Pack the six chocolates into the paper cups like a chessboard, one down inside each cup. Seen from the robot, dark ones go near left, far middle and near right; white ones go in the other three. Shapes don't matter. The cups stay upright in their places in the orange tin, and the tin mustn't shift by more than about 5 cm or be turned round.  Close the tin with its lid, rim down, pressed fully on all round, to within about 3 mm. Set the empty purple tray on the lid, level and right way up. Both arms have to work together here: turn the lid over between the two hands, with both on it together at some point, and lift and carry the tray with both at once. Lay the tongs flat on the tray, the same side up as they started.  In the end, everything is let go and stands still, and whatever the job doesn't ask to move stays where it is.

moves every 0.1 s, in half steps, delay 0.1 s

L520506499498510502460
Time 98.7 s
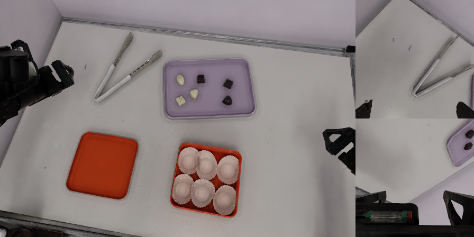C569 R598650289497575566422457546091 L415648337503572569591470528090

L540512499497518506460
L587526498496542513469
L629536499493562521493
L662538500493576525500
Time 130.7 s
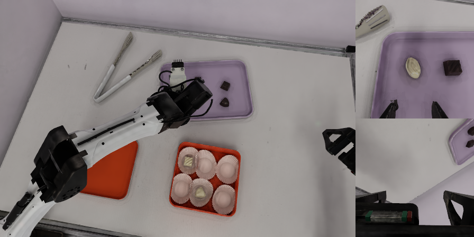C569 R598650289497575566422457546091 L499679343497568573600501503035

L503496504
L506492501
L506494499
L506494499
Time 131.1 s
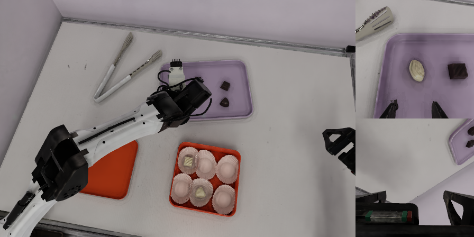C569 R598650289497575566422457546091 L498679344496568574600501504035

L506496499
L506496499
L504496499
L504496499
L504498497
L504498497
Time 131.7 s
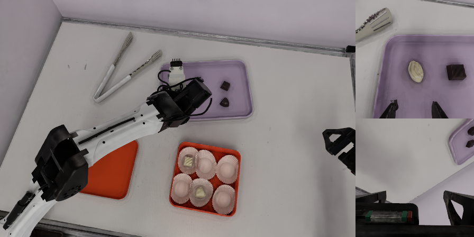C569 R598650289497575566422457546091 L498679344496567574600501504035

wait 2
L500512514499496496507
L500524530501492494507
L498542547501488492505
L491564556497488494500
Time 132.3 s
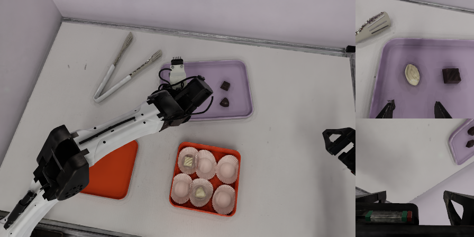C569 R598650289497575566422457546091 L500678346498566575600497506042

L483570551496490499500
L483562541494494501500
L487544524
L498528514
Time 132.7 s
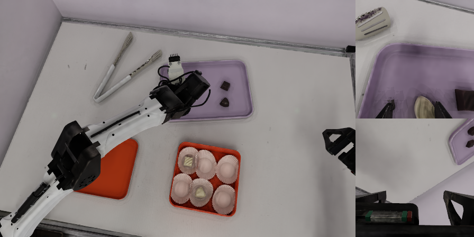C569 R598650289497575566422457546091 L498686354495566575599495511042

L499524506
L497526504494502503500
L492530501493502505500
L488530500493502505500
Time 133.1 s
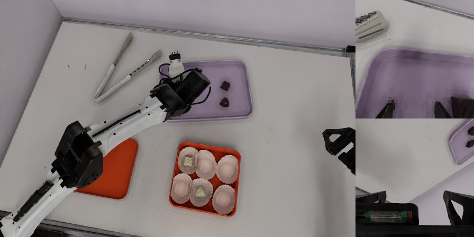C569 R598650289497575566422457546091 L499686356496565576599493511042

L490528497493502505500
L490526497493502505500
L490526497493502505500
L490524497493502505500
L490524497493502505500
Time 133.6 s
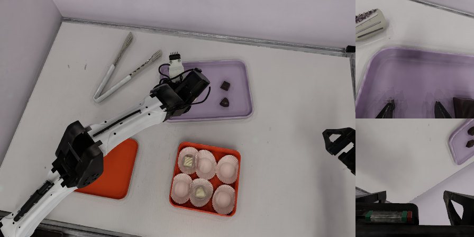C569 R598650289497575566422457546091 L499686356496565576599493511042

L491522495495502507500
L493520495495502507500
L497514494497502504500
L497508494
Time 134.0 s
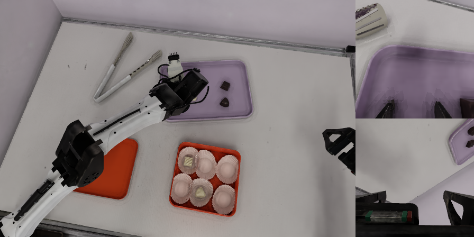C569 R598650289497575566422457546091 L498689356495567574599494511042

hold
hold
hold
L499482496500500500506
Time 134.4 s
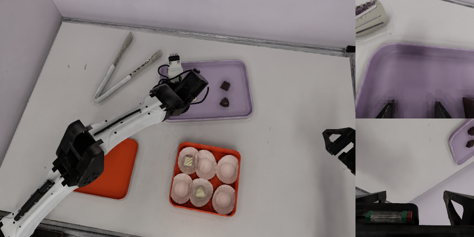C569 R598650289497575566422457546091 L498689356495567574599495511042

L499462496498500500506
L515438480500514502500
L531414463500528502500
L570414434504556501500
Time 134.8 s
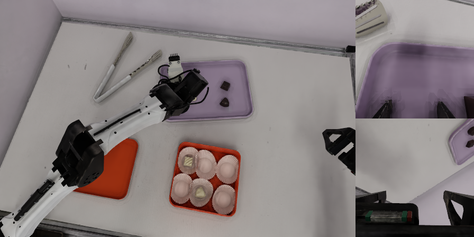C569 R598650289497575566422457546091 L497689355495569573600500508047

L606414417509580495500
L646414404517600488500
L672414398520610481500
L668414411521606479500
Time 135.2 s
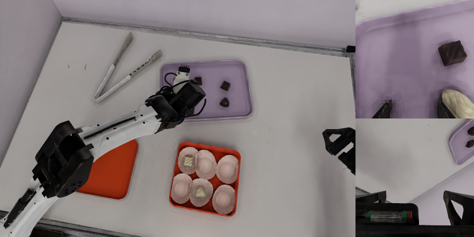C569 R598650289497575566422457546091 L504689342514573567597504475047

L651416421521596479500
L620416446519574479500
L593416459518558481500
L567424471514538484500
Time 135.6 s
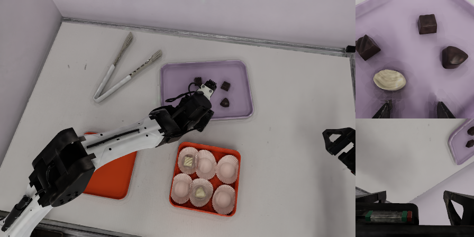C569 R598650289497575566422457546091 L521688331544570556577503436047

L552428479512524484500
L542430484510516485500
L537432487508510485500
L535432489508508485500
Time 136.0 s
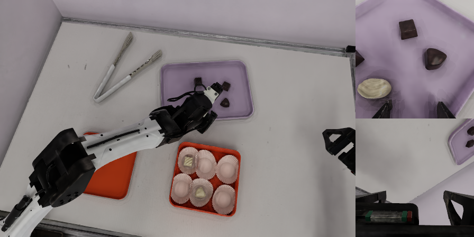C569 R598650289497575566422457546091 L523687330548569554573503431047

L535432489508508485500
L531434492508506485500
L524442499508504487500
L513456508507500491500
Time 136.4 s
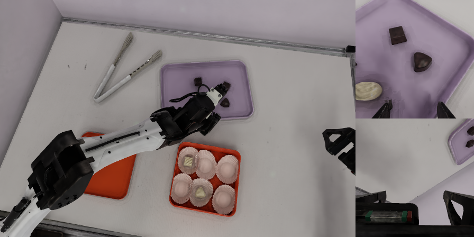C569 R598650289497575566422457546091 L527683327553567552570501428047

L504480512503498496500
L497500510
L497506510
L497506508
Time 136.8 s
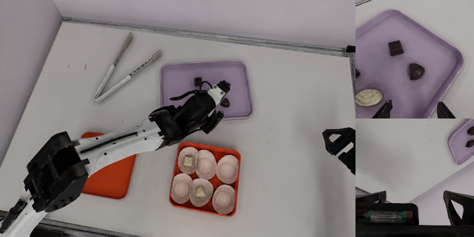C569 R598650289497575566422457546091 L528678327555564553569501428047

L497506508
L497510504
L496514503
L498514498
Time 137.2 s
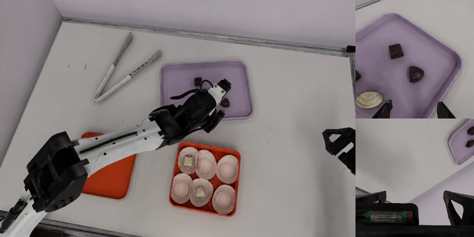C569 R598650289497575566422457546091 L529677327556563554569500428047

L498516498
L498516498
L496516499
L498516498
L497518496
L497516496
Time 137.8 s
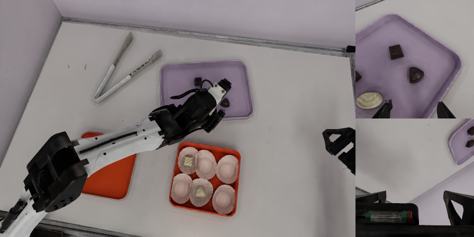C569 R598650289497575566422457546091 L529677327556563554569500428047

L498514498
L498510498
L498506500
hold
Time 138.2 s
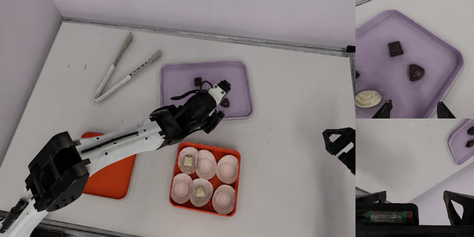C569 R598650289497575566422457546091 L529679327555564553569501428047

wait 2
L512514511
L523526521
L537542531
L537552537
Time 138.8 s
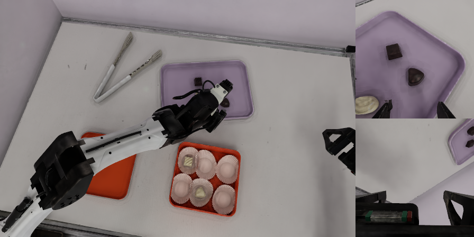C569 R598650289497575566422457546091 L533681330556563554569500428047

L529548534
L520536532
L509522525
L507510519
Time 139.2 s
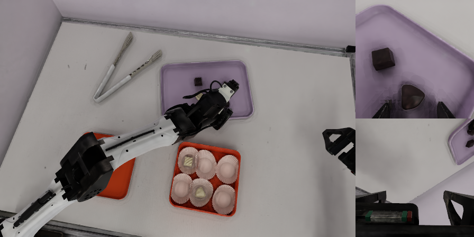C569 R598650289497575566422457546091 L538688334556563554570500428047

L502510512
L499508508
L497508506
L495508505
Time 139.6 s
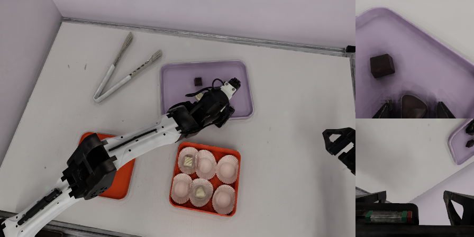C569 R598650289497575566422457546091 L539689335555563554570500428047

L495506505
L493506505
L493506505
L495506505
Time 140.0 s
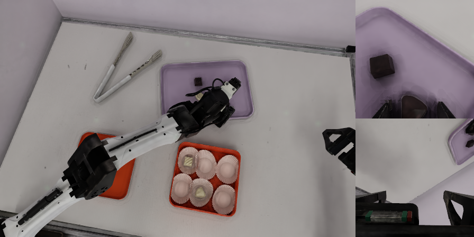C569 R598650289497575566422457546091 L539689336555563554570500428047

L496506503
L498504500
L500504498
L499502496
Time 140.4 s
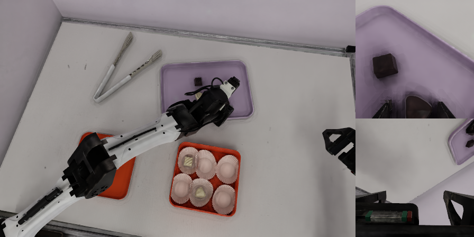C569 R598650289497575566422457546091 L538689336555564554570500428047

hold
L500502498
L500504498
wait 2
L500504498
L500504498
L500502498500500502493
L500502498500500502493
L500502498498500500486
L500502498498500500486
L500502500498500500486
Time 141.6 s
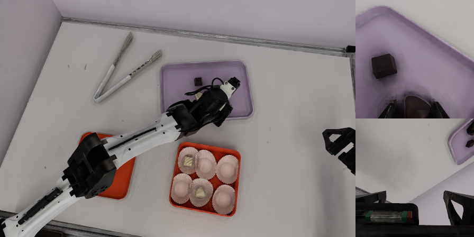C569 R598650289497575566422457546091 L538690336555564554569501428031

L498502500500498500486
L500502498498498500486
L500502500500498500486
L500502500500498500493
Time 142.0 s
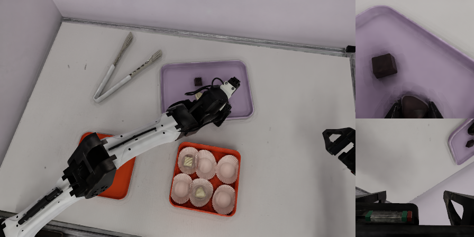C569 R598650289497575566422457546091 L538690336555564554569501428027

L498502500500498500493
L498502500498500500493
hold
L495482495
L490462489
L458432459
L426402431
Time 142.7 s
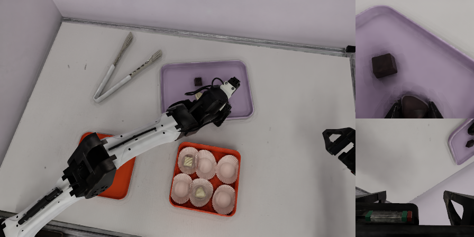C569 R598650289497575566422457546091 L537690335555565553569501428028

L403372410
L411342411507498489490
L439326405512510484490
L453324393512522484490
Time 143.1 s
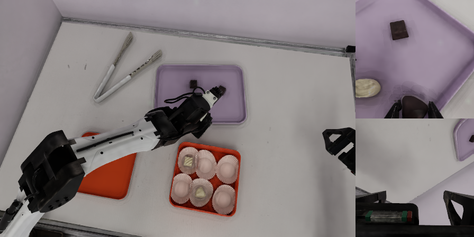C569 R598650289497575566422457546091 L517681320548574548569503428027

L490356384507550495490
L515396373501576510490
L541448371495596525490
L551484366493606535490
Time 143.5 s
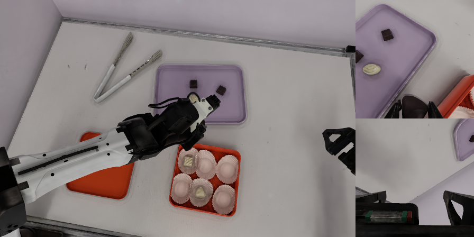C569 R598650289497575566422457546091 L516665307556574539554504416027

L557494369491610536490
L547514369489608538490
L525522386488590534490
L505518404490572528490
